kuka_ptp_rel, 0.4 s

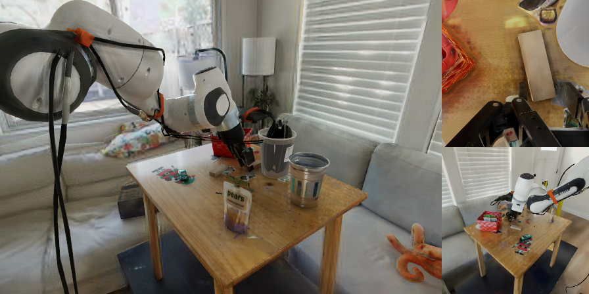R joints -11 22 19 -101 -27 141 -139, 735 46 19, 38 -14 -92, -28 -96 3, 45. Camera 142 -454 402, 64 67 -38, 72 -70 -2

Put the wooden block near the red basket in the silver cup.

PTP_REL {A1 -0.07, A2 -0.28, A3 -0.04, A4 -0.30, A5 0.22, A6 0.42, A7 0.18}
GRIP(0.0)
